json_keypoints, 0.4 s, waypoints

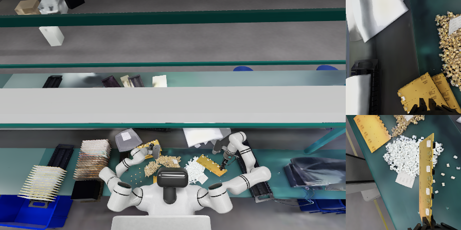R 224 -338 160, -24 14 -96, 87 -41 -28, 6. L 392 152 89, 48 -17 -86, -86 12 -50, 13. Camera -126 -41 1346, 55 3 -83, 2 -100 -3
{"right": {"points": [253.5, -354.1, 274.8, 212.7, -332.4, 163.3, 235.7, -343.2, 155.9]}, "left": {"points": [334.2, 172.7, 192.3, 377.6, 154.3, 80.7, 405.9, 150.2, 97.3]}}

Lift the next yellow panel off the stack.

{"right": {"points": [267.2, -475.9, 286.6, 240.9, -482.0, 169.3, 260.5, -485.2, 166.8]}, "left": {"points": [377.0, 210.3, 185.6, 401.9, 211.8, 67.1, 431.1, 220.8, 77.8]}}
